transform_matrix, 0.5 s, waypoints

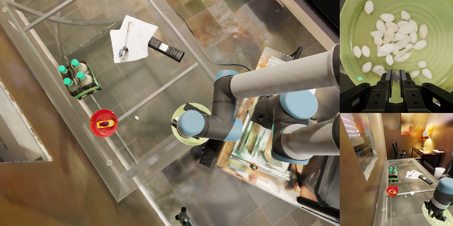R 311 233 35, 0 0 -100, -100 7 0, 11. Camera 335 338 975, 7 -15 -99, -91 -42 0
matrix: -0.073 -0.997 -0.004 0.311 -0.997 0.073 -0.003 0.233 0.004 0.004 -1.000 0.035; gripper: 0.011

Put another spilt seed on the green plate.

matrix: -0.101 -0.995 -0.005 0.313 -0.995 0.101 -0.003 0.233 0.004 0.004 -1.000 0.040; gripper: 0.020
